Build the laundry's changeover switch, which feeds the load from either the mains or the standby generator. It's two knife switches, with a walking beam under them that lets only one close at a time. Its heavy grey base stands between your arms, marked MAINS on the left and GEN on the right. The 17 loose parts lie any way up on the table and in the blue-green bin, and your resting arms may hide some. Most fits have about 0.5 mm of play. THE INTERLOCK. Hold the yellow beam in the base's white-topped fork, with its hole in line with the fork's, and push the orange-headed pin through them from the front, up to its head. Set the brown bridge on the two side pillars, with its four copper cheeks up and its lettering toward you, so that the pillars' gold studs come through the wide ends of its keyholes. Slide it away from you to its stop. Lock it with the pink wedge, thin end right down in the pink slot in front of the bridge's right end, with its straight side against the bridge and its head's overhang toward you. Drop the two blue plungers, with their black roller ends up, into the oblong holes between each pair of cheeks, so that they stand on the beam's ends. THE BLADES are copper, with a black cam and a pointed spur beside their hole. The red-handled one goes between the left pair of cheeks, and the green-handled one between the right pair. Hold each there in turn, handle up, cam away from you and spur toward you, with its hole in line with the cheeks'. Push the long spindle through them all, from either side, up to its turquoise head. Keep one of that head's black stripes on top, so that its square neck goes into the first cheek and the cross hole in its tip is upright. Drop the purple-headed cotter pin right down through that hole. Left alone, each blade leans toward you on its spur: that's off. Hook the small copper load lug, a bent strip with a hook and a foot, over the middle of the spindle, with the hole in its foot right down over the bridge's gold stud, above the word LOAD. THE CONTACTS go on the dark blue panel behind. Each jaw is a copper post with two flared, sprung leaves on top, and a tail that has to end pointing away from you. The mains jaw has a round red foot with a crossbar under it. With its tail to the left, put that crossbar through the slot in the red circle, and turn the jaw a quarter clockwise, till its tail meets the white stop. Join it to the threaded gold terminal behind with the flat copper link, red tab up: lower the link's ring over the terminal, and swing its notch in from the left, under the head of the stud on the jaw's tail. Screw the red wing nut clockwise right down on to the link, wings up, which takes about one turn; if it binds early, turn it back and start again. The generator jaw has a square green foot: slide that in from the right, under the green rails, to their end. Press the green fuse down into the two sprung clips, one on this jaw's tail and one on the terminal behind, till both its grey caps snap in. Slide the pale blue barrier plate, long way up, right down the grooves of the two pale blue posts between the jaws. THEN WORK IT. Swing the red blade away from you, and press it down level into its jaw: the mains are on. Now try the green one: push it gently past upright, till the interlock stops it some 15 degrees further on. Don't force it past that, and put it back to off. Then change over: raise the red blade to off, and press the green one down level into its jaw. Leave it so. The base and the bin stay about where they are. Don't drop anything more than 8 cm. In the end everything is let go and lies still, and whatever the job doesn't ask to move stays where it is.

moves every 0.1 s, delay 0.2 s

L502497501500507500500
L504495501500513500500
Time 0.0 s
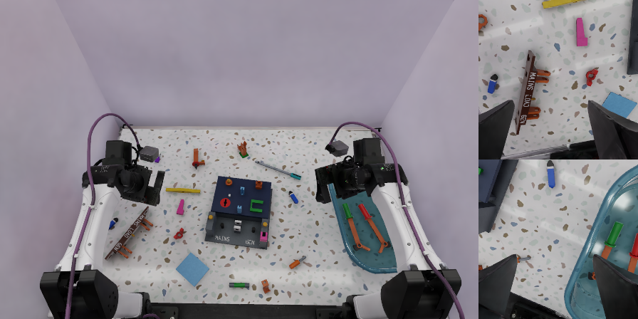C556 R568700357471585544592512537086 L428702355508590544597503476085

L505496507499521500460
L505496513498525500460
L504498519498528499463
L503501519498529498490
L503504518498530497494
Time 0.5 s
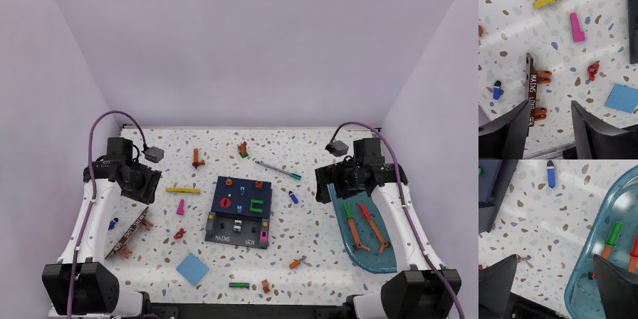C556 R568700357471585544592512537086 L429703358515592538590503457044

L504504518499531496500
L506505519500531494500
L506506520500531493500
L507507520501531492500
L507507520502531491500
